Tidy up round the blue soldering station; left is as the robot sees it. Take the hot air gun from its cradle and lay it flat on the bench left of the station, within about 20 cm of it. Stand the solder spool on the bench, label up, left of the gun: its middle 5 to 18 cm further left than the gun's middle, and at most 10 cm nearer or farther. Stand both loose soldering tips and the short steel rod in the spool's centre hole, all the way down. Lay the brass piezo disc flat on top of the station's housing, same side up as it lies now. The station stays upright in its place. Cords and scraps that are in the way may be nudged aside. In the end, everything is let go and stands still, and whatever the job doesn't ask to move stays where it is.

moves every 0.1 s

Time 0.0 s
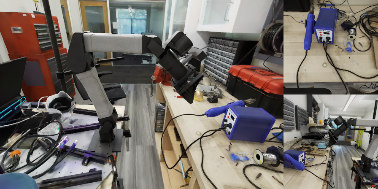C526 R549566375575566502502500400073

R503504502500501499465
R506508503500502498465
R511518507501504497478
R514530509501506497500
R516543510502508497505
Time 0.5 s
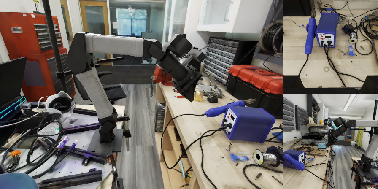C526 R552568377579562501501500400039

R519546510502510496500
R524546509502512494500
R527546509503513494500
R527547509503514494500
R526547508504514494500
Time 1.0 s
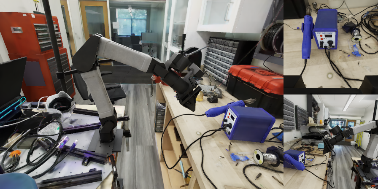C526 R561583383582557495491503400037

R523543508504514494500
R521540507504513494500
R516541504503511497500
R512545502501510500500
R505545500500507504500
